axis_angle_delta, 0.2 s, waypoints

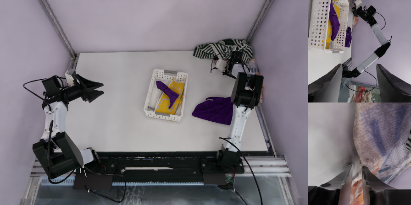R 553 -501 15, 53 -30 -80, 69 -40 61, 10. L 298 260 256, 63 -75 -21, 8 -21 97, 50. Camera -182 -7 953, 50 2 -87, 0 -100 -3

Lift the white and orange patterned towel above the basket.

right position: -2.9 0.8 4.8; rotation: 0.18 0.98 0.02 3.8; gripper: 0.0
left position: 0.0 0.0 0.0; rotation: 0.44 0.90 0.00 0.4; gripper: 5.1
